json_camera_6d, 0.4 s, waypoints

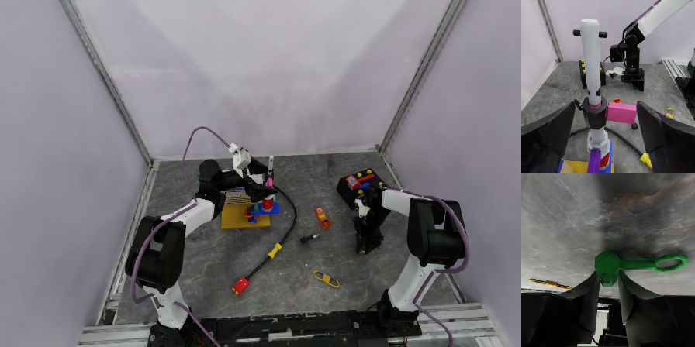R 376 280 909, -13 76 64, 99 16 1, 24. L 35 18 790, 98 -19 -1, 14 74 -65, 86. Camera 893, -2 -66 -76
{"right": {"position": [0.376, 0.280, 0.909], "rotation": [0.097, -0.635, 0.766, 0.987, 0.160, 0.008], "gripper": 0.024}, "left": {"position": [0.035, 0.018, 0.790], "rotation": [-0.132, -0.641, -0.756, 0.140, 0.743, -0.654], "gripper": 0.086}}

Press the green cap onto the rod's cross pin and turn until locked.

{"right": {"position": [0.376, 0.280, 0.909], "rotation": [0.097, -0.636, 0.766, 0.987, 0.160, 0.008], "gripper": 0.000}, "left": {"position": [0.038, 0.018, 0.790], "rotation": [-0.131, -0.642, -0.756, 0.142, 0.742, -0.655], "gripper": 0.059}}
